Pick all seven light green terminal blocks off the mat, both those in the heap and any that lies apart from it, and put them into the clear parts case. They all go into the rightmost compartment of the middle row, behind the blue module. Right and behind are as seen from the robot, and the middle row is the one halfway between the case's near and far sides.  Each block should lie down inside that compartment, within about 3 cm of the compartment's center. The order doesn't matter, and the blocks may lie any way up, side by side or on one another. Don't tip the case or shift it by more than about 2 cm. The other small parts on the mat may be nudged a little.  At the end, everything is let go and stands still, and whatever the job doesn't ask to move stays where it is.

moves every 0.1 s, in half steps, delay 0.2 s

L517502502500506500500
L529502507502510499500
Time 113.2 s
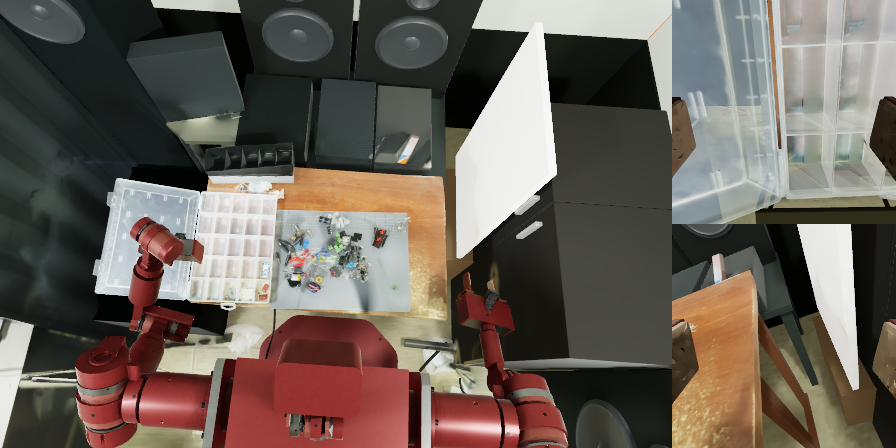C572 R604802310507537593593532480074e595778171 L398802326501600502600500491074e381784282

L560504510501520497500
L587506513501528497500
L606506517503534496500e531488526
L614508516503536496500e531482531
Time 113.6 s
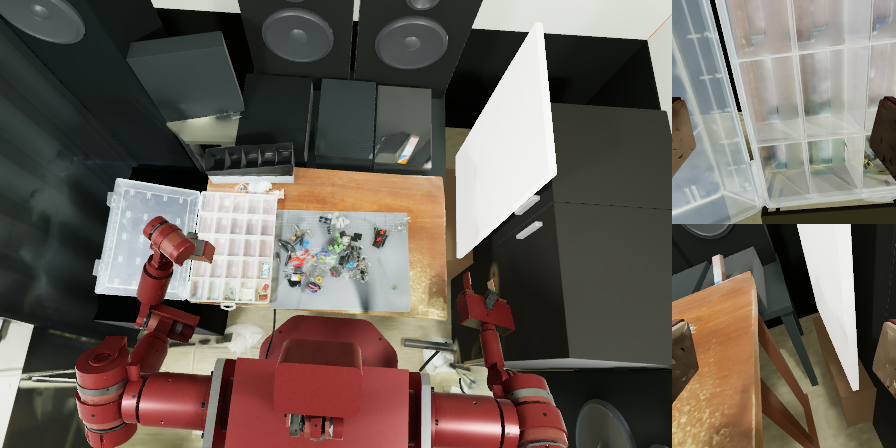C572 R604802310507537593593532480074e595778171 L405803327501600503599499483074e384784283

L613508517501536497500
L614508519503536496500
L616506520503536496500
L615508518503536496500
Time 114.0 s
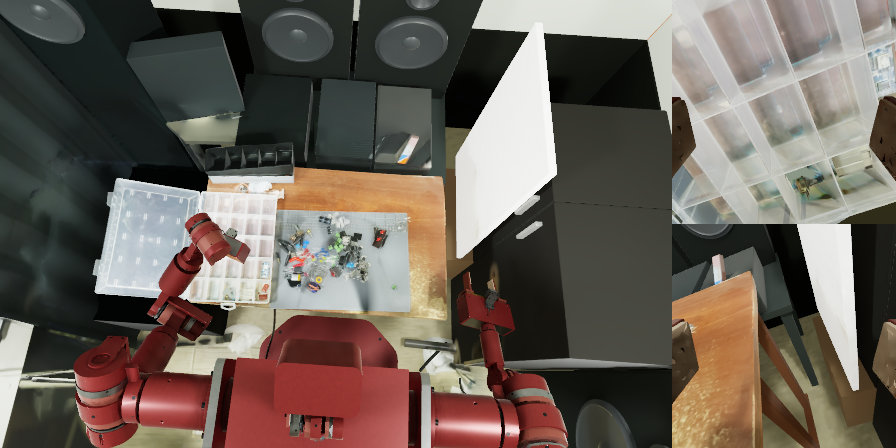C572 R604802310507537593593532480074e595778171 L432805331504600503589497455074e395781289

L617508517504538495500
L615506518505536497500
L614506519503536498500
L614508519503536496500e549454534
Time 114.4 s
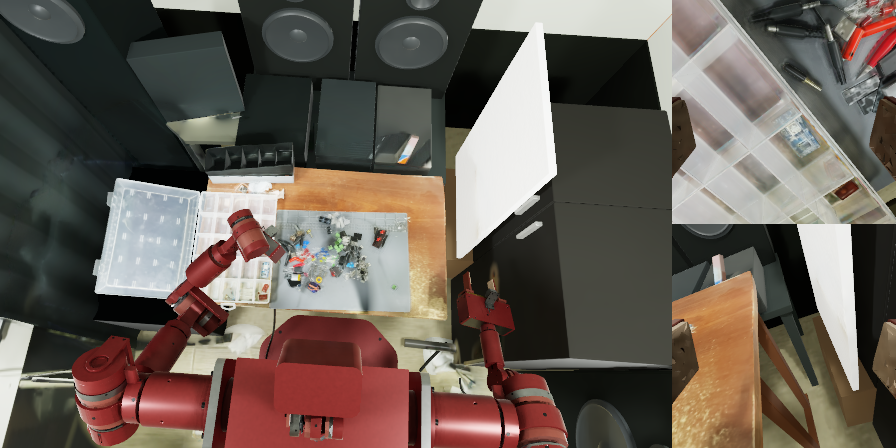C572 R604802310507537593593532480074e595778171 L458807335508600504573497431074e407775295

L617508517504536495500e552448535
L614506519505536497500
L608506517505534497500
L601504517503530498500
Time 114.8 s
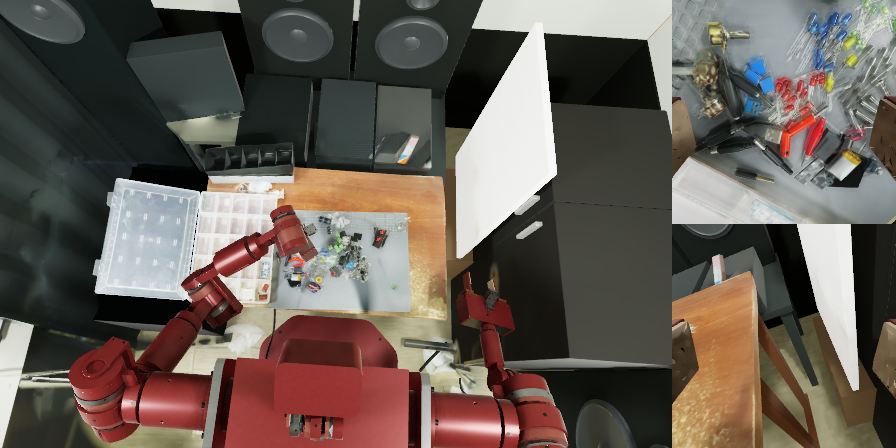C572 R604802310507537593593532480074e595778171 L483809338511599504550498414074e420766301

L569504512502520499500e539448520
L546500509503512496500e518458520
L519500505501506497500
hold
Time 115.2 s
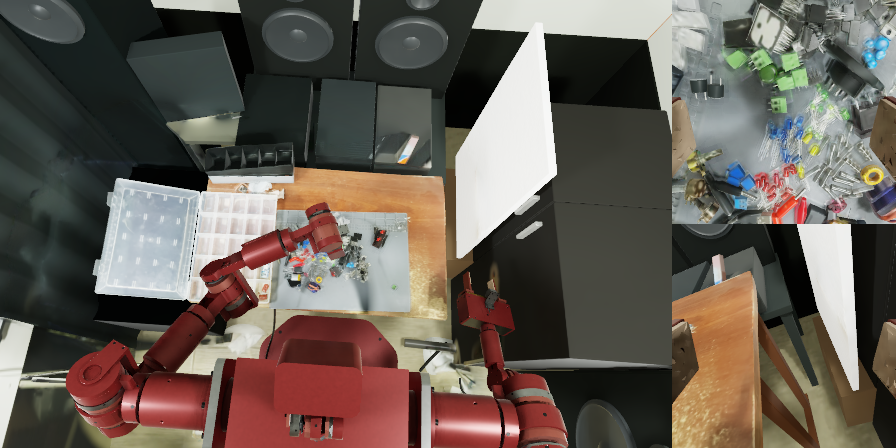C572 R604802310507537593593532480074e595778171 L503810340513599505532500405074e432756304

hold
hold
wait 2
L500504504503510501460
L499506507504522503460
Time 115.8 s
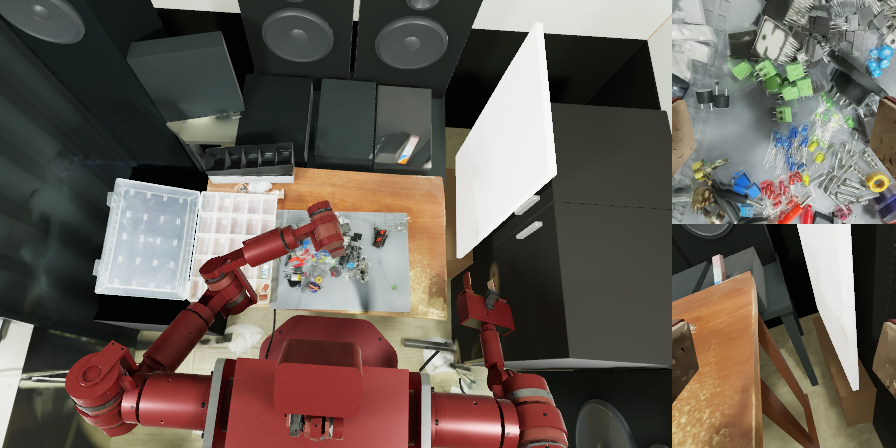C572 R604802310507537593593532480074e595778171 L504810341513599505531500405074e433754305

L501510513506538503479
L504514519510552501490e490476519
L503516521511556503500e490472519
L498514524512558505500
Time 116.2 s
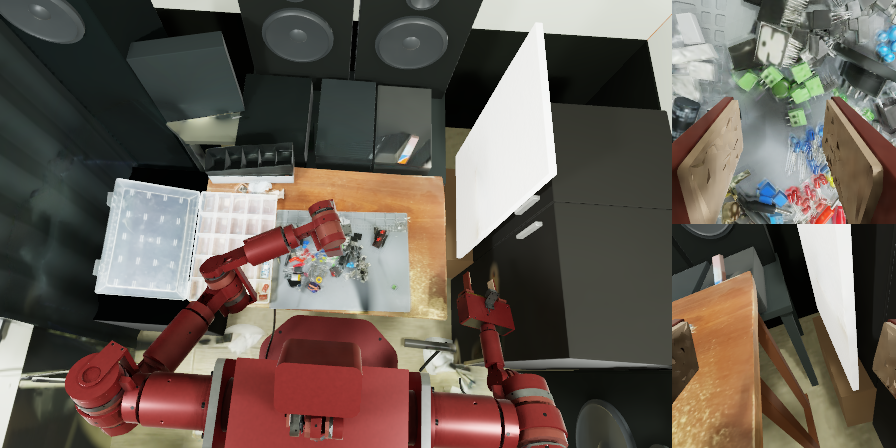C572 R604802310507537593593532480074e595778171 L504812343513599505507505400031e433752306

L502514520510558506500
L503516521510558506500
L503524521509556504500
L504532519509552504500
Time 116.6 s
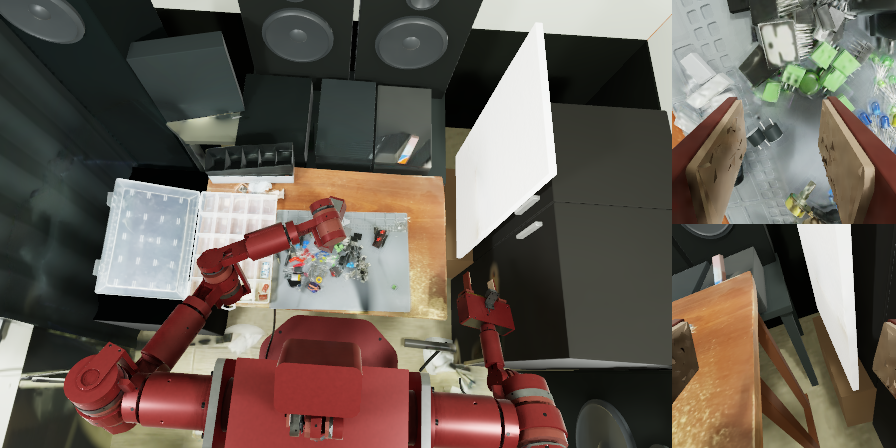C572 R604802310507537593593532480074e595778171 L504816348512599508462512408029e432748308

L501534511506530503500e505492502
L502532503503510501500e501494502
L500516500
L498504501
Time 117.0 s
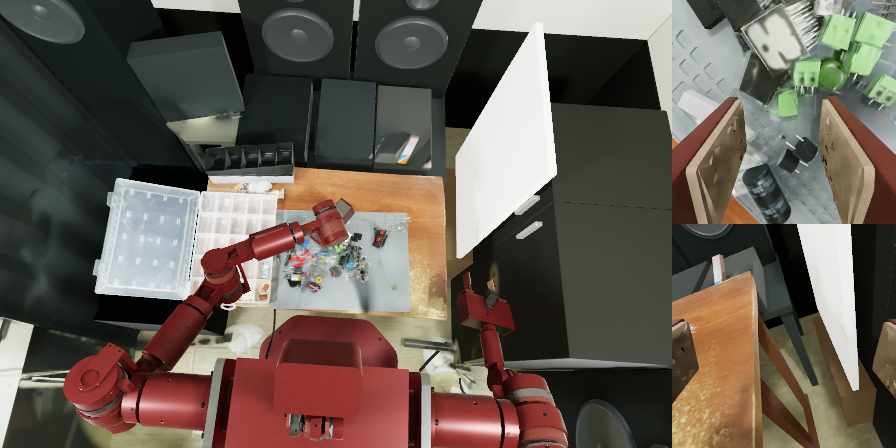C572 R604802310507537593593532480074e595778171 L505822350512599510435515425029e435747308

hold
hold
hold
L499502498500500500486
L499504498500500500486
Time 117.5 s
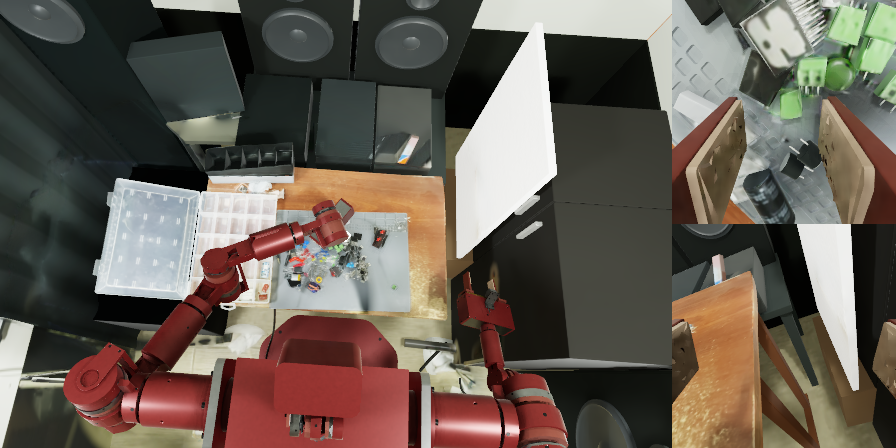C572 R604802310507537593593532480074e595778171 L505823351513599510435516426029e434746308

L498504501500500500495
L497506499
L497506499
L499506498e498488508
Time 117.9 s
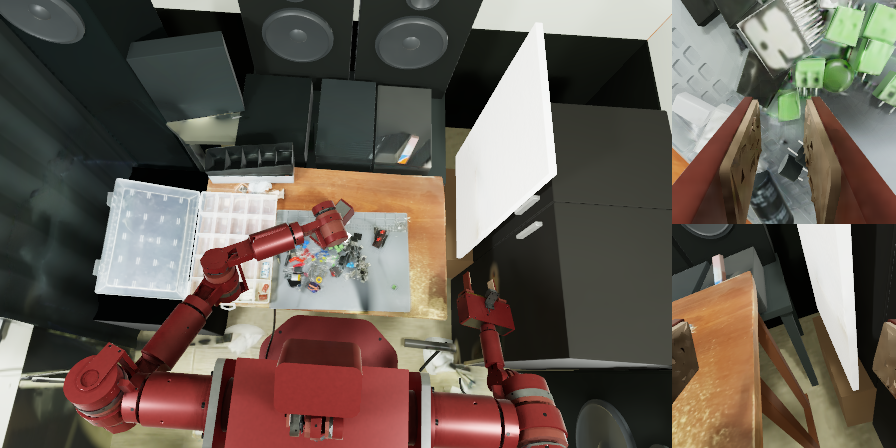C572 R604802310507537593593532480074e595778171 L505824351513599510435516426017e434746308

L500504500e498484508
L499502503
L500504500
L500506500
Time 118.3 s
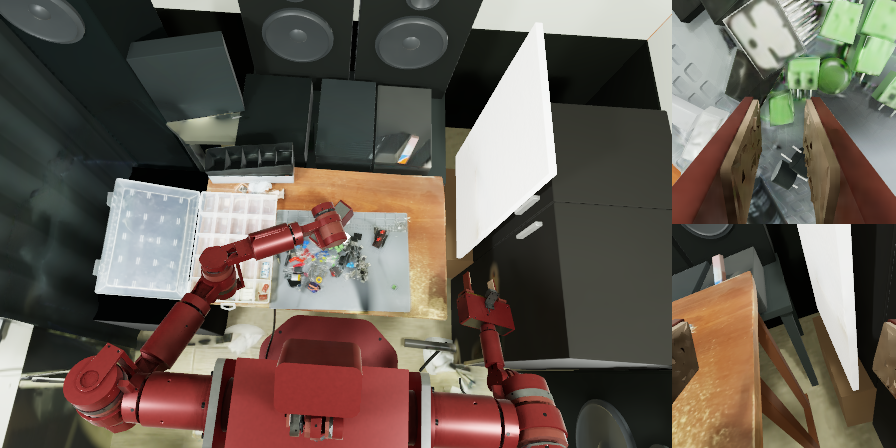C572 R604802310507537593593532480074e595778171 L505825350512599510435515426016e434746309

L500506500
L500504500
L500504500e500488504
L500504500e501488506
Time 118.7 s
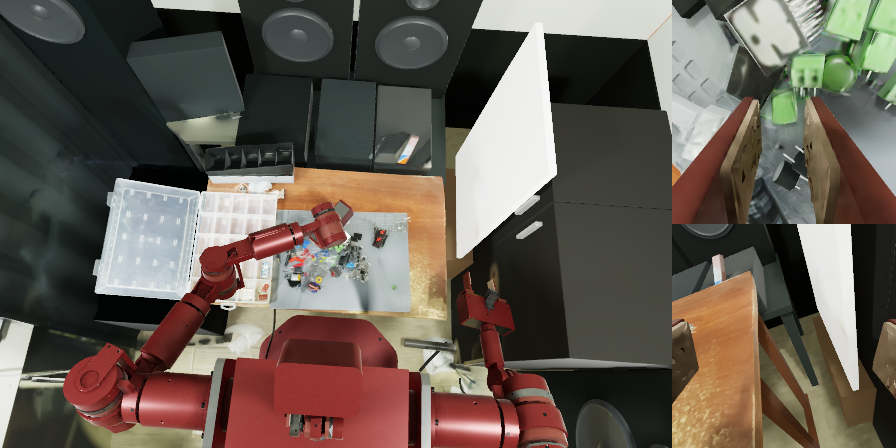C572 R604802310507537593593532480074e595778171 L505826351513599510435516426016e434745309

hold
hold
hold
L500502500500500500484
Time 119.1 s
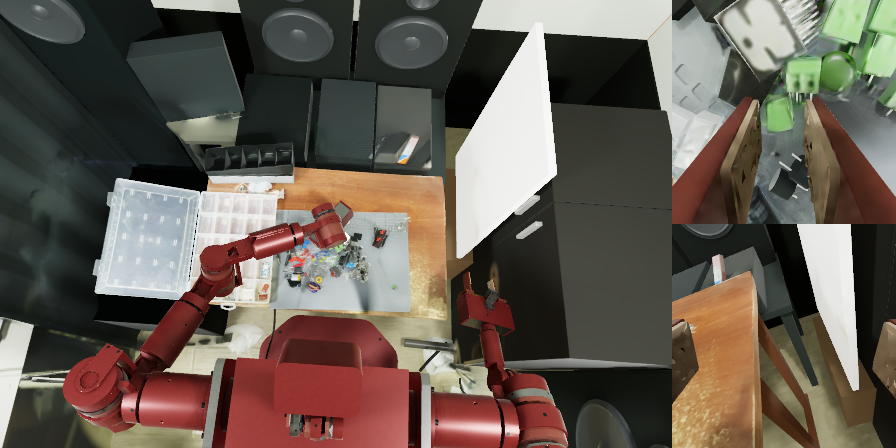C572 R604802310507537593593532480074e595778171 L505827350512599510435515426016e434744309

L500502500500500500484
L500500500500500500493
L500500500500500500493
L500500500500500500493
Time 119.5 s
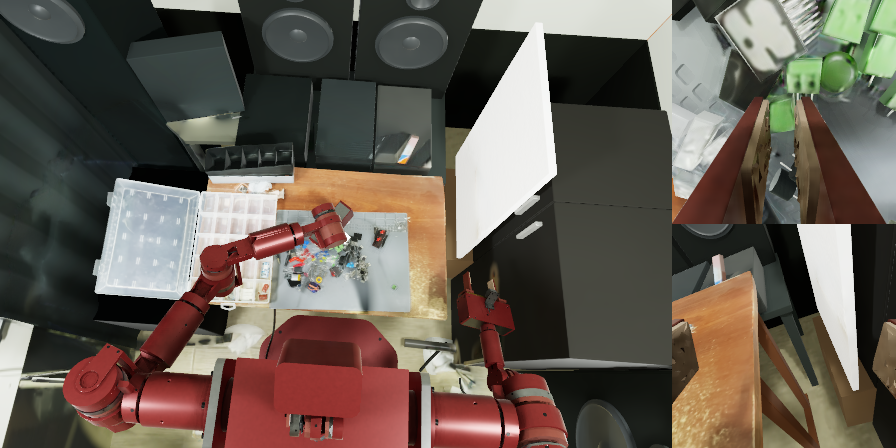C572 R604802310507537593593532480074e595778171 L505827350512599510435516426009e433744309

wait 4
L500486500
L499470498
L482444496498492501493
L464424493497486502493
L428444485493472504493
L396472478491458505493
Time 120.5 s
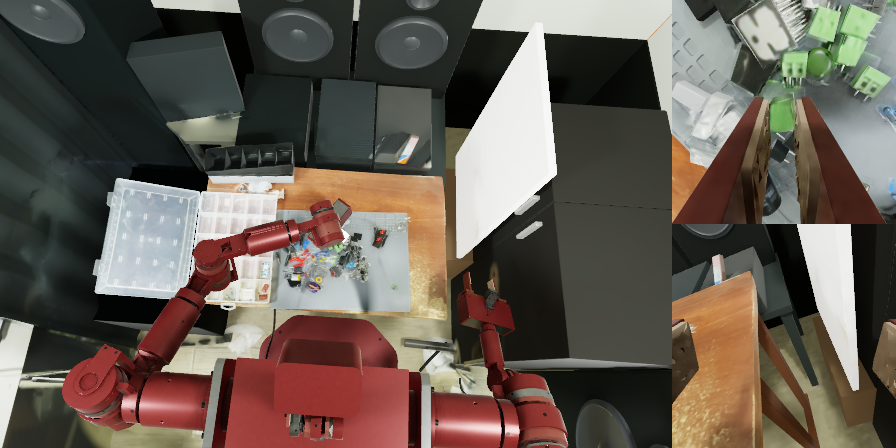C572 R604802310507537593593532480074e595778171 L503821349512599509437515424009e431742312

L382486477490456506493
L382492474490456506493
L387492474492454507493
L381494472492454507493
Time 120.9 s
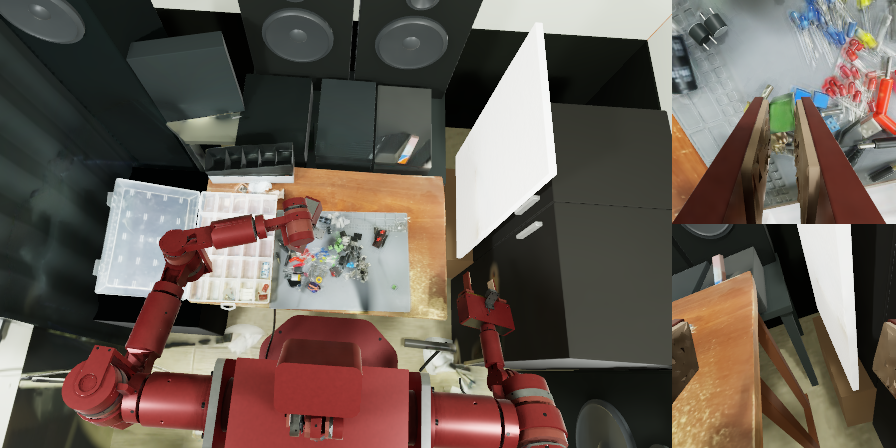C572 R604802310507537593593532480074e595778171 L481811344506600505464507407009e410742318

L394502474494468506493
L405508478496480505493
L434510484497490504493
L456512490
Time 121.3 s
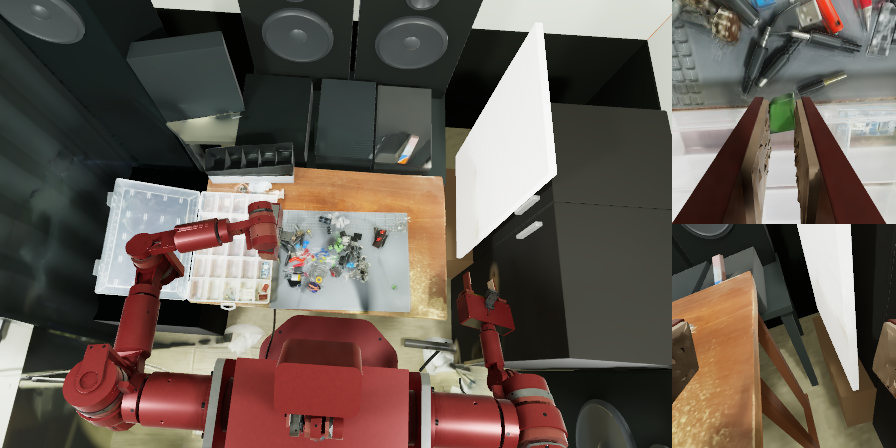C572 R604802310507537593593532480074e595778171 L458811339501600501491501400009e391746317

L479506496e482516489
L493502499e494512494
hold
hold
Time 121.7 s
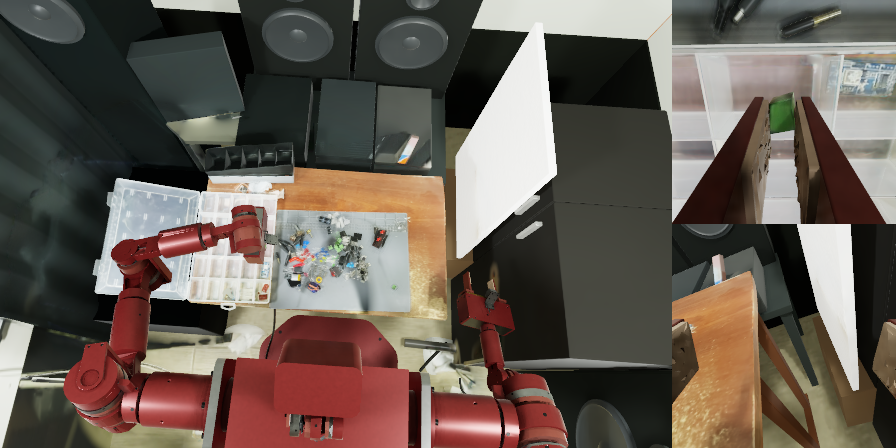C572 R604802310507537593593532480074e595778171 L449812337499600500495500400009e383748314

hold
L503506498
L505512497
L508528493
L509540492
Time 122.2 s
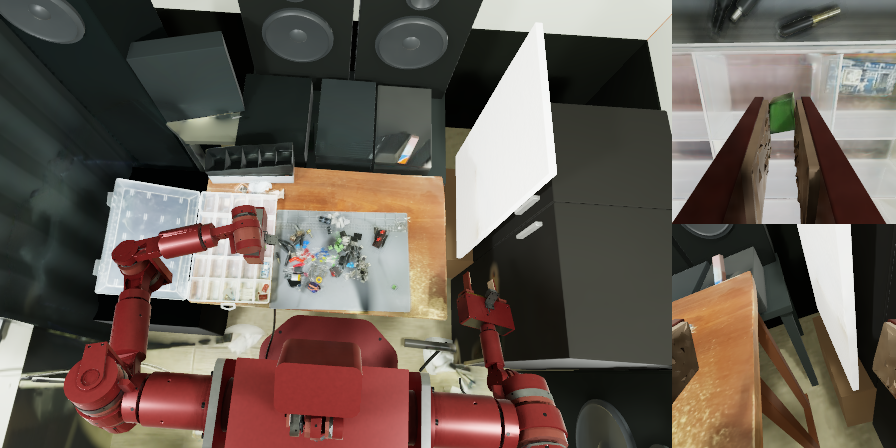C572 R604802310507537593593532480074e595778171 L449813337499600500495500400009e383749314

L506544494
L503546498
L501534497
L501520497
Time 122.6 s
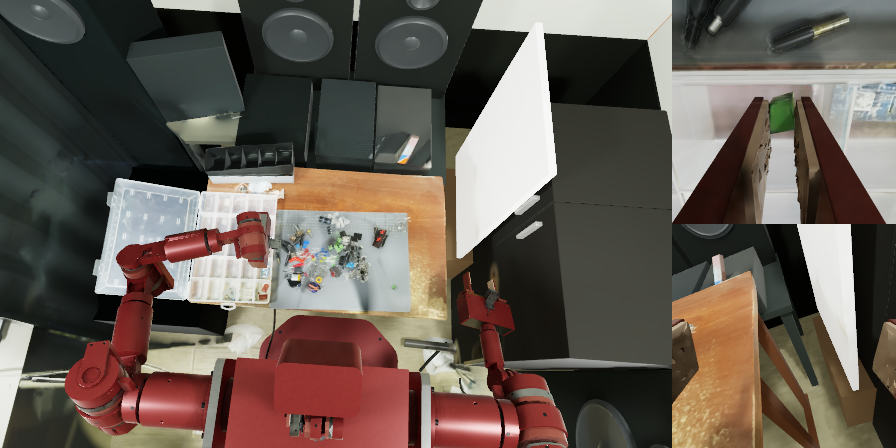C572 R604802310507537593593532480074e595778171 L451821336500600500495500400009e384753312

L502512499500498500514
L500508500
L500504500500500500495
L500500500500500500490
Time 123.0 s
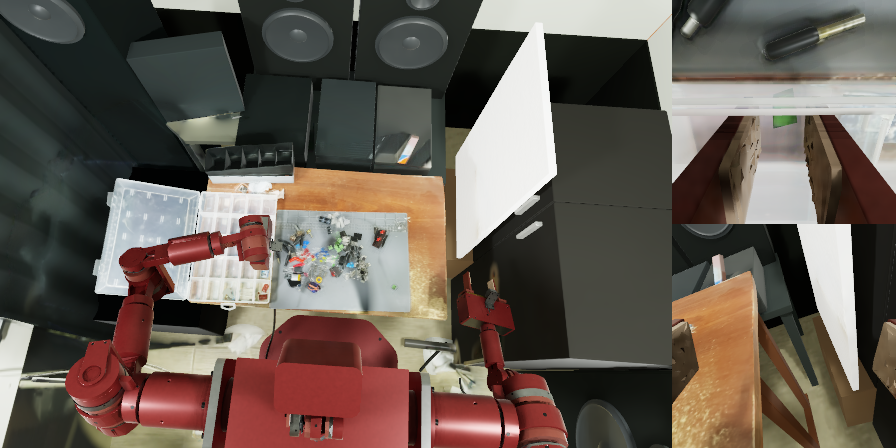C572 R604802310507537593593532480074e595778171 L451825335500600500495500400017e384755311

hold
hold
hold
L500484500
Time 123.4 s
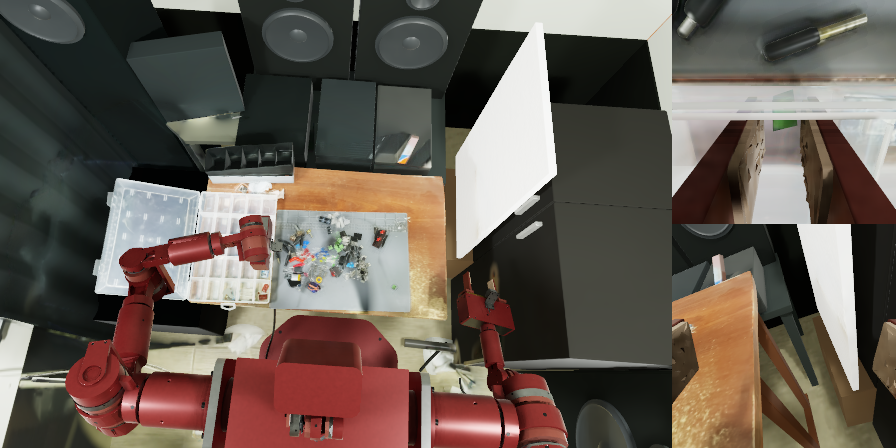C572 R604802310507537593593532480074e595778171 L451826335500600500495500400014e384754311

L500468500
L505436502499502498500
L510410501499504498500
L558442506491526489500
L603482509484548479500
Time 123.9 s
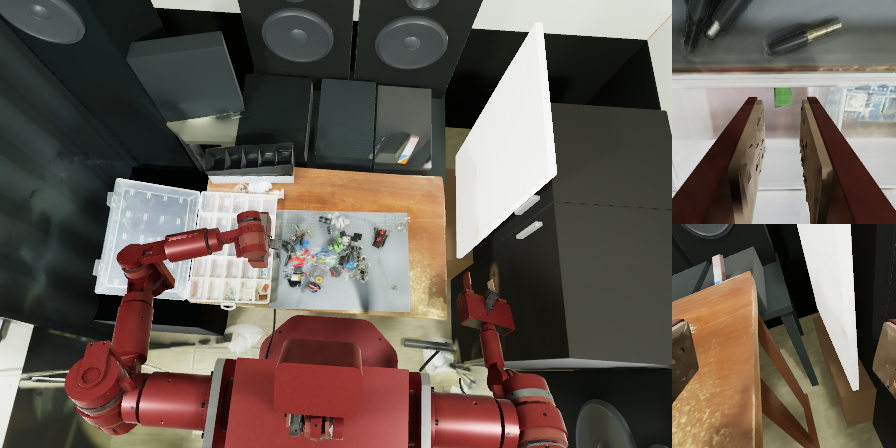C572 R604802310507537593593532480074e595778171 L452816335500600499495499400014e386751313

L619502507484550475515
L620510506485550474515e596502499
L622512505486550471500e606502493
L625512503487548468500
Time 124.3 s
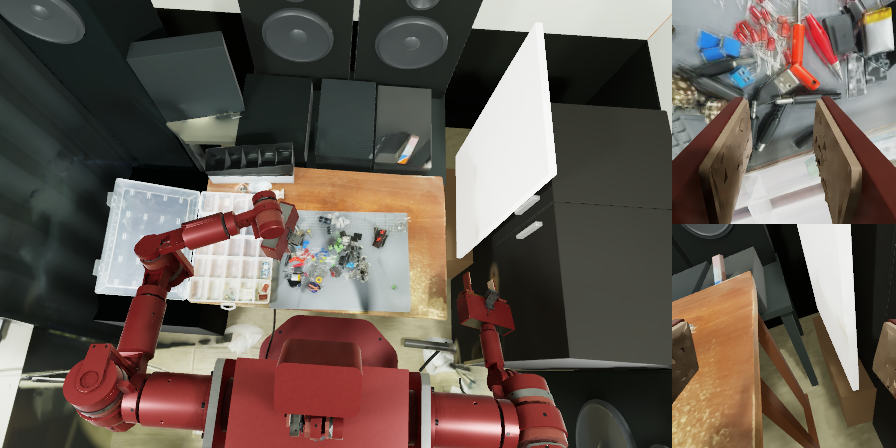C572 R604802310507537593593532480074e595778171 L472812337512598487460493408026e399747316

L608526504489540472500
L593540503494534476500
L549542502498516488500
L520536495497504495500
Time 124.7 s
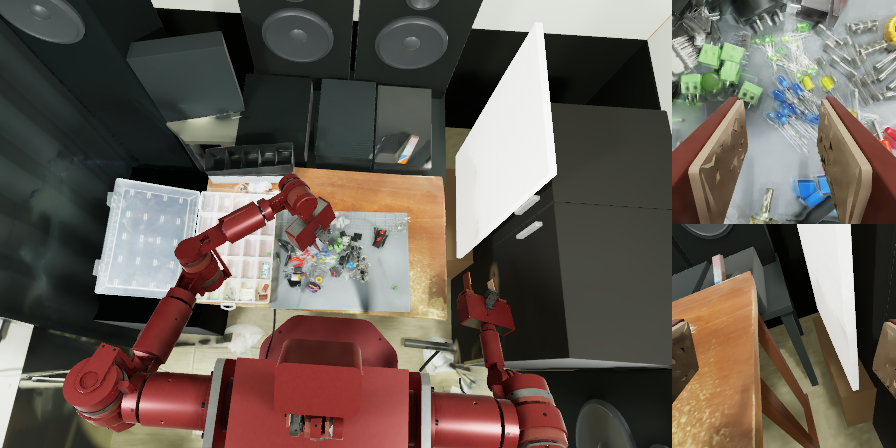C572 R604802310507537593593532480074e595778171 L496818339526592472430498429028e421746313

L503522498
L500504500
hold
hold
